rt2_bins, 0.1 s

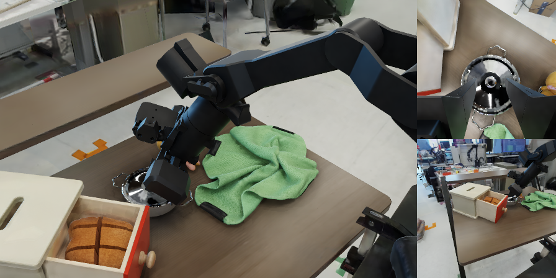R 587 16 52, 47 32 -82, 56 -83 0, 42. Camera 167 360 540, 53 -59 -61, -75 -66 0

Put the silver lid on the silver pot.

0 128 128 131 128 128 128 130
